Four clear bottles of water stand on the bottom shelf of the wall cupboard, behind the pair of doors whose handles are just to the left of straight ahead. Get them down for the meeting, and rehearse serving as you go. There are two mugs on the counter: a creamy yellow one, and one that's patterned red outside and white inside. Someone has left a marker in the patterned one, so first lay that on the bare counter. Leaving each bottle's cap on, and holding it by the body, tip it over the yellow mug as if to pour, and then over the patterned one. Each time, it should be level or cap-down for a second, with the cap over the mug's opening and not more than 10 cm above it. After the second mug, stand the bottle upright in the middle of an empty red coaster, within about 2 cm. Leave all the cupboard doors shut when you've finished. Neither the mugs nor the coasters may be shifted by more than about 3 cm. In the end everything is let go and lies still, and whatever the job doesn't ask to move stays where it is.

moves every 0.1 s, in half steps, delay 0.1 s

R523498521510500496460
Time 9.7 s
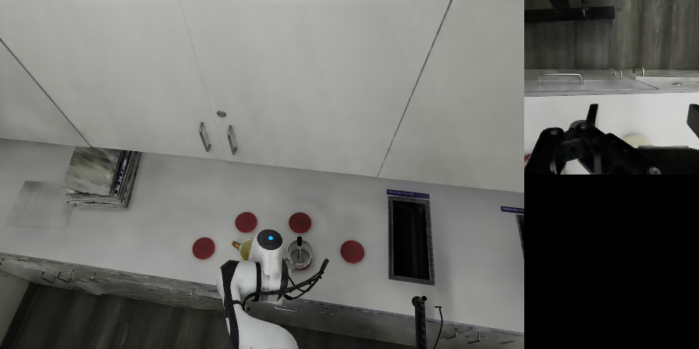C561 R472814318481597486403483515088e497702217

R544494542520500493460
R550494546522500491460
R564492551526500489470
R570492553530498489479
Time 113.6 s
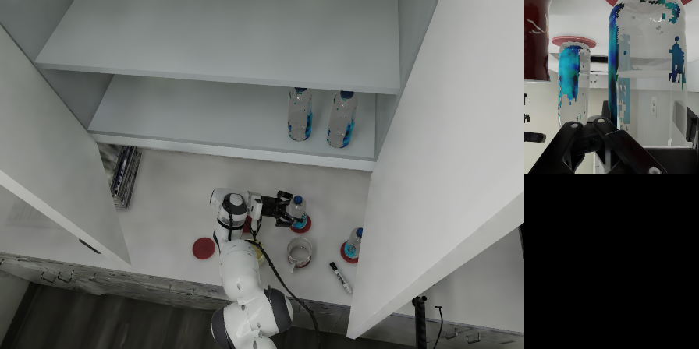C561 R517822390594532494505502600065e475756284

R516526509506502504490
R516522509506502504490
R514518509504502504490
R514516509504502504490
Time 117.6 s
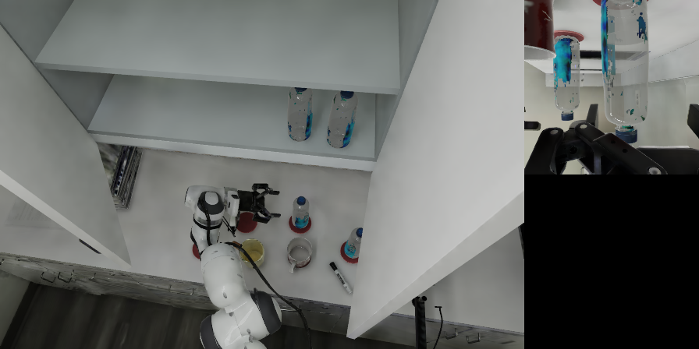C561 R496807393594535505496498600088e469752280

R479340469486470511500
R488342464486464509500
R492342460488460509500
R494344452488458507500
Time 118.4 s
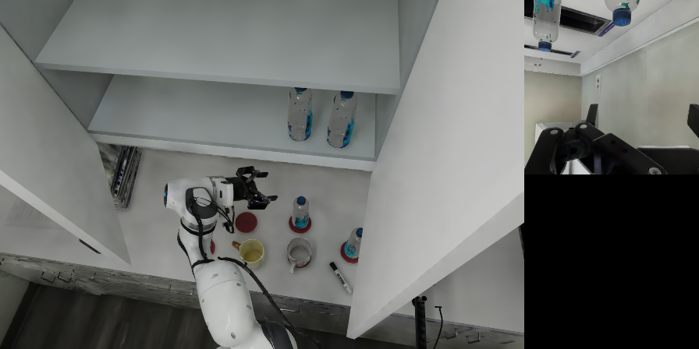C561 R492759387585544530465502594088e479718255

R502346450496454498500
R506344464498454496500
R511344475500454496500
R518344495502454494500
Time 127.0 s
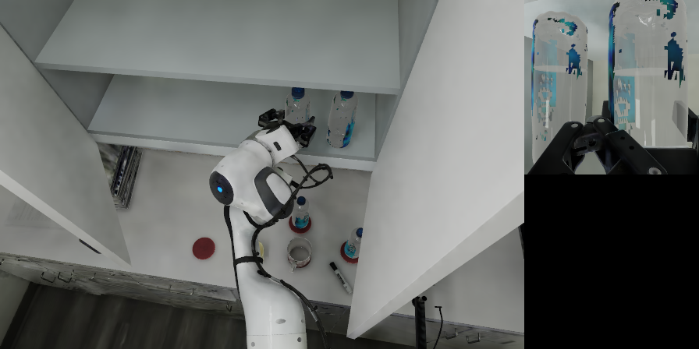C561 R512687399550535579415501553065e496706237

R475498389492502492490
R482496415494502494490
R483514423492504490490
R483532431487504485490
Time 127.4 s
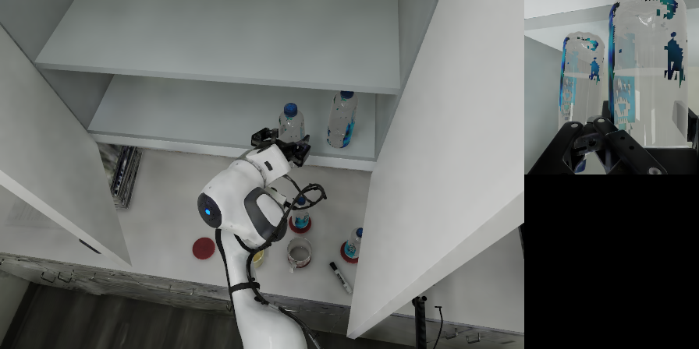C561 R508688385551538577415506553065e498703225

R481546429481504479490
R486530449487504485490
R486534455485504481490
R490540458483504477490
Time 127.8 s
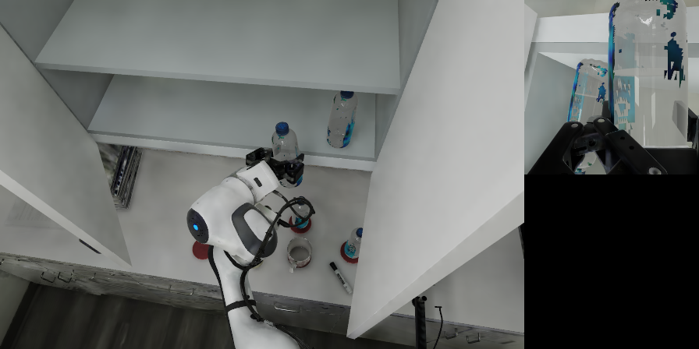C561 R505697376554541573417517552065e499702217

R488548460481504475490
R486556465477502473490
R486558467477502471490
R489554470477502471490
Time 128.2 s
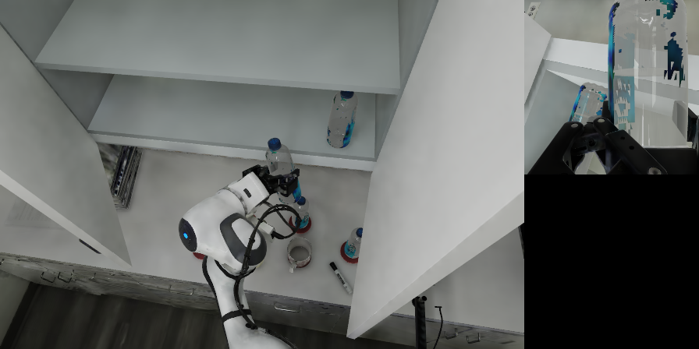C561 R502708371560544567420532550065e499702214

R491554472477502471490
R489556472477502471490
R491552474479502471490
R489554476479502471490
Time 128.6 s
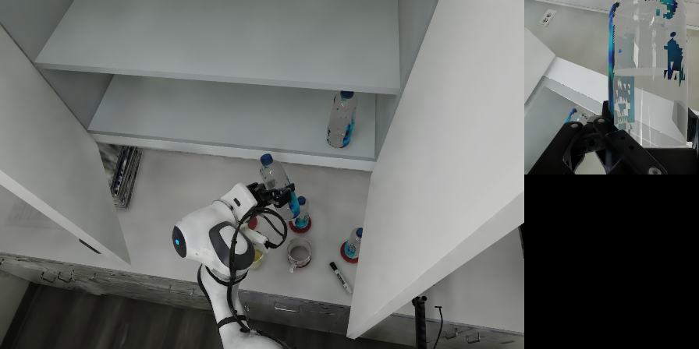C561 R500722366565545561425548545065e498702214

R489554478477502471490
R489552482479502471490
R489554486477502469490
R487556489477502469490
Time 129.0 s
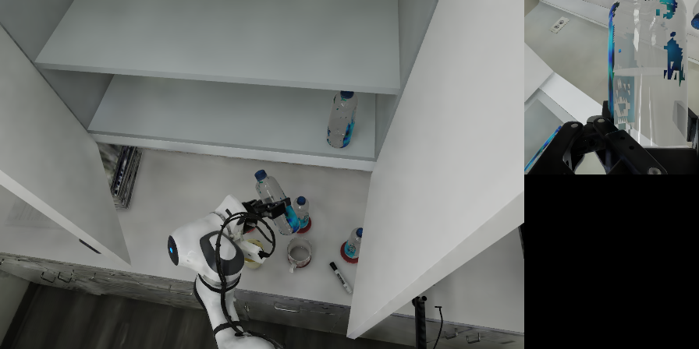C561 R498735361571544555432563538065e497702214

R488556491479502469490
R488558491479502471490
R488558491479502471490
R488556493477502471490
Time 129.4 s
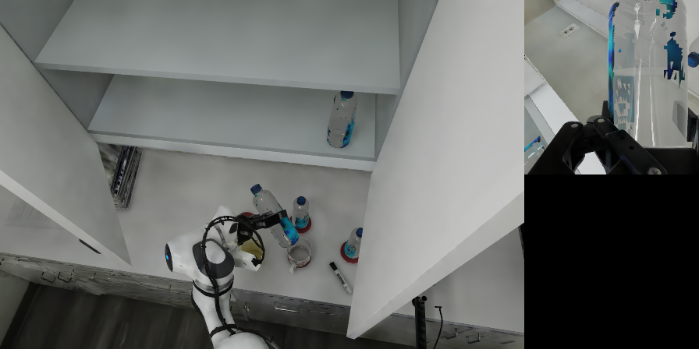C561 R496749356577541549441575529065e495702217

R486556493477502469490
R486556493477500469490
R484558495479500469490
R484558495479500471490
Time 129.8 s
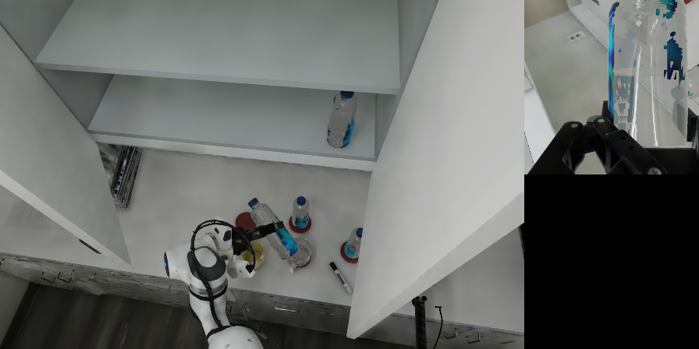C561 R494762352582537543452586518065e492703221

R484560493479500471490
R484558493477500471490
R484560493477498469490
R484560495477498469490
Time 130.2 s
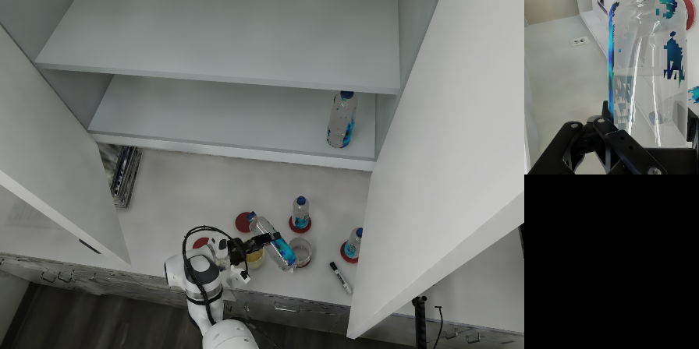C561 R493776347586532539463593506065e489704227

R484562495479498469490
R484564495479498471490
R482564493479498471490
R482558495479498473490
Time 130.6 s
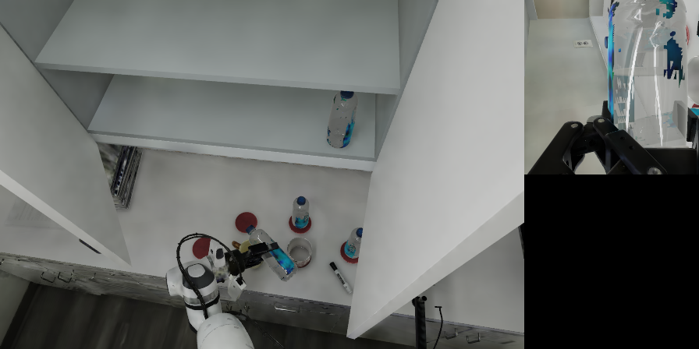C561 R492789342590525536476597492065e485706233

R482536503485498477490
R484528509487498481490
R484520511489498482490
R486516511491500484490
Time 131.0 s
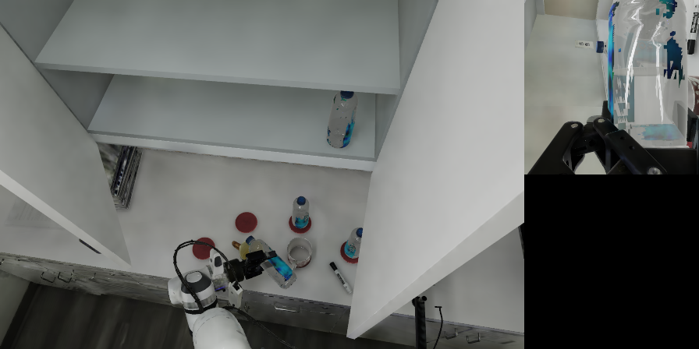C561 R491799339591520535485597482065e481709240

R486512511493500484490
R485508513495498486490
R485504515495498488490
R485500517498498490490
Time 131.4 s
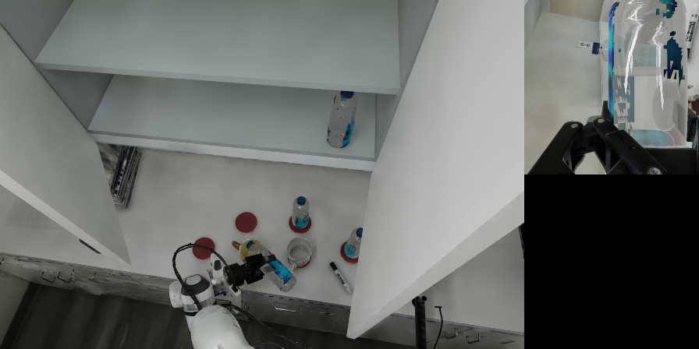C561 R491804337592517535491597477065e479711243

R487496517498500490490
R487496517498500490490
R487496517498500490490
R485494519500500492490
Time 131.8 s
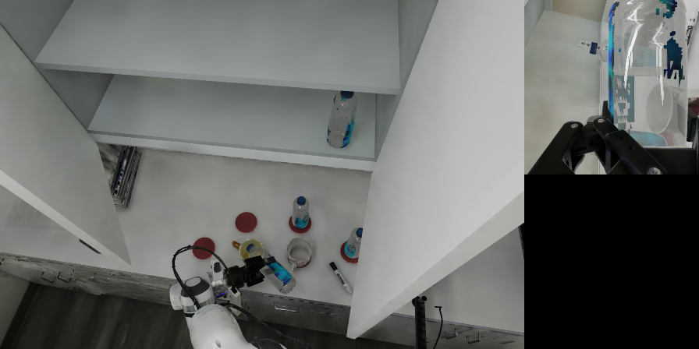C561 R490807336593516534494596474065e478712245

R485488521502500494490
R485484523
R487480525
R487480525
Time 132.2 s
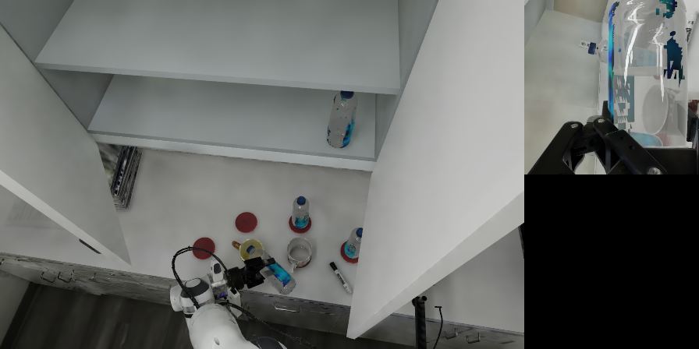C561 R490808335593515534495596473065e477712246

R487480525
R487484523
R489490517
R492498510
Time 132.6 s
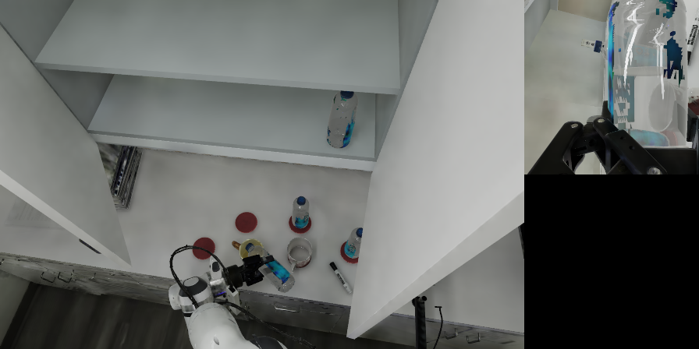C561 R489806337593513535496597474065e477713246

R496502506
hold
hold
hold
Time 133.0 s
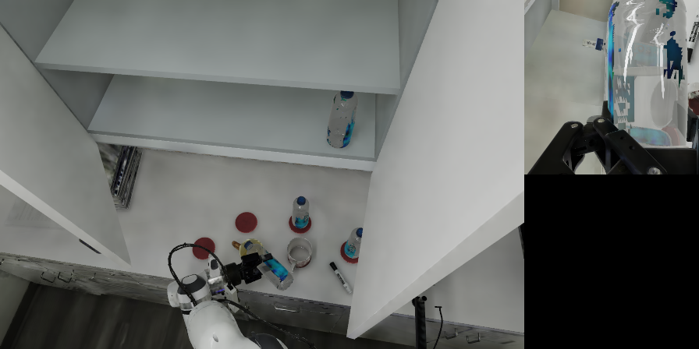C561 R488806339593512534497597474065e476714247

R502498498
R502498498
R502498498
R502498498
R502498498
R502498498
R502498498
R512496499510502508490
R520494499519504513490
R532494501531508523490
R542496502537510528490
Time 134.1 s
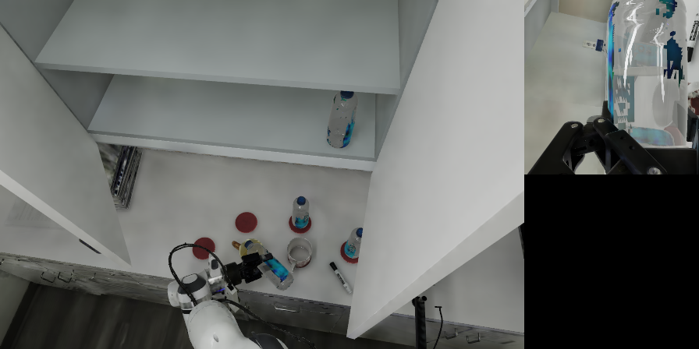C561 R489805339593513534495597478065e477713247

R546500502542512534490
R550504498544514536490
R548506496544514536490
R546508492544514538490
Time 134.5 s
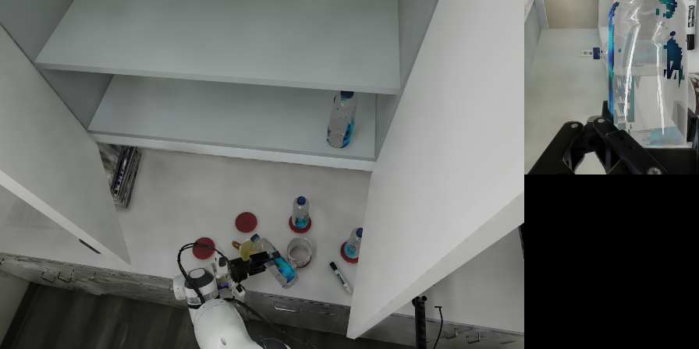C561 R495803341593517532482598498065e480711245

R546512490544514538490
R546512488544516538490
R559516485536520534490
R571522483527522531490
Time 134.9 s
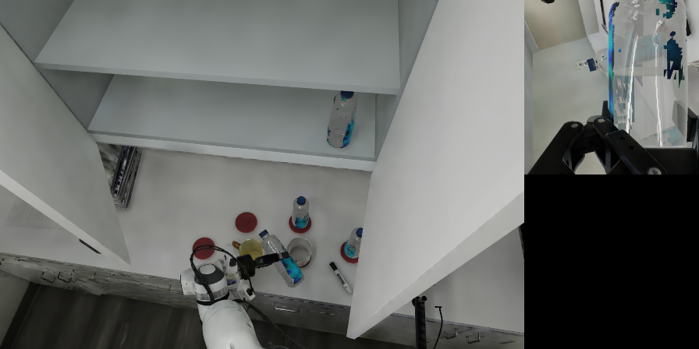C561 R501803342592524531469593520065e484709242

R573526477505520516490
R571530473484516503490
R561534471470512493490
R553534472459510488490
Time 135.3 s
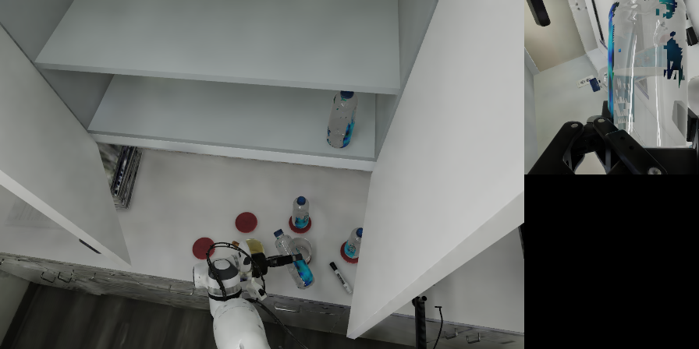C561 R512804341593527524468591525065e486709241

R549532472455512482490
R547530474455512480490
R531526483467510487490
R528522489469510487490
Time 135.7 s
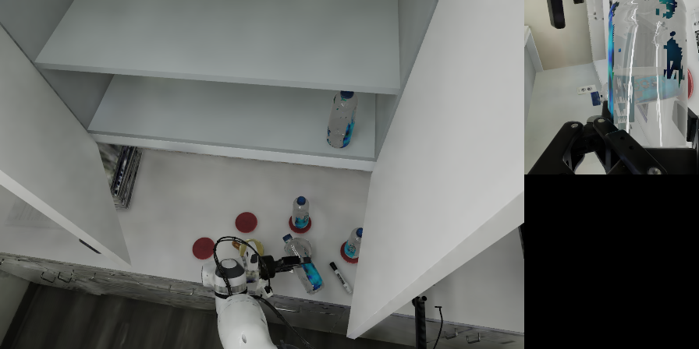C561 R519806337596521516478597506065e486710245

R526516493469510489490
R528514493471510487490
R522514495480508493490
R520516495482508493490
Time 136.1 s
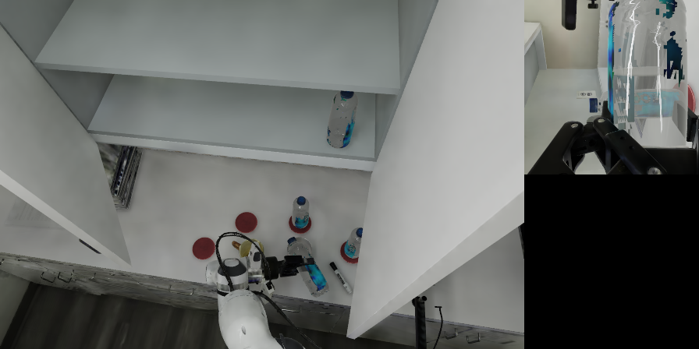C561 R522808335598516511485599493065e486712248

R520514497482508493490
R520512497480508491490
R522512497480508491490
R520512497482506491490
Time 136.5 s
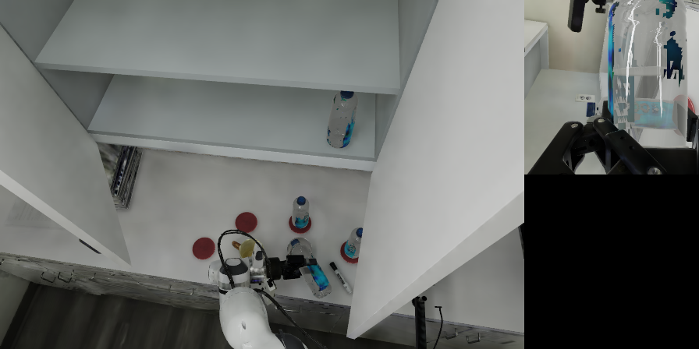C561 R525808334599513508489598484065e485713251

R516512499488506495490
R510510504492504496490
R508506506
R506504506
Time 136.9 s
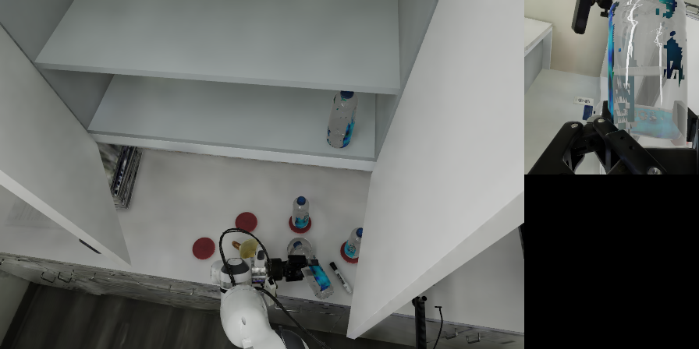C561 R526809333599510506491597478065e485714252

R506504506
R506506504
R506506504
R504506502
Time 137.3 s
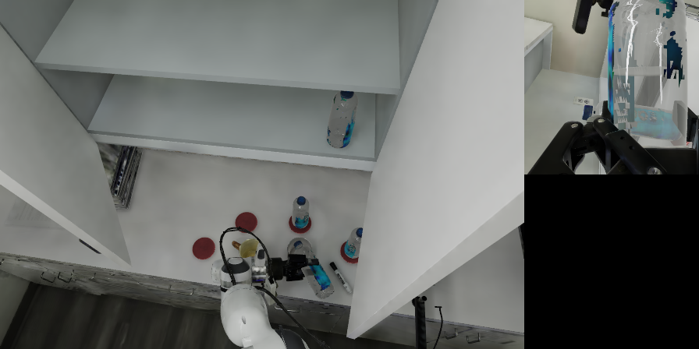C561 R527809334599510505491597478065e485715253

hold
hold
hold
hold
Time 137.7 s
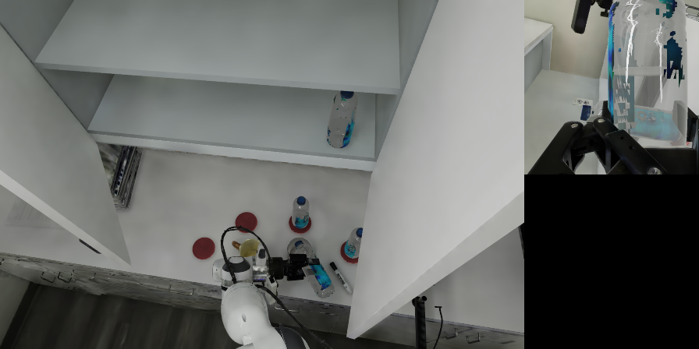C561 R527810334599510505492597477065e485715254

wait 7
R485492517512500505490
R469488533525502511490
R452482554539502516490
R439482567547502520490
R450492552537500516490
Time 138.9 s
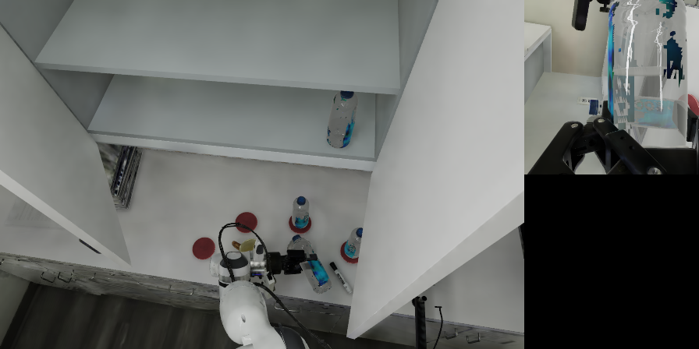C561 R524807339599512505489599488065e484715254

R448496554539500518490
R447502560543502520490
R456508550535502518490
R451506558539502518490
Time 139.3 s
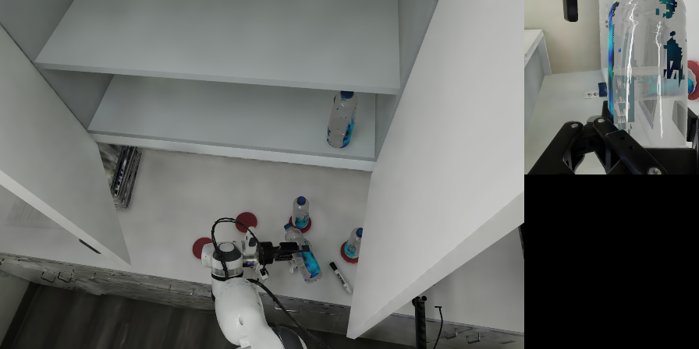C561 R518803347598518508482598506065e483716254

R445506565543502520490
R454510552535502516490
R447508558539502518490
R443508567543502520490
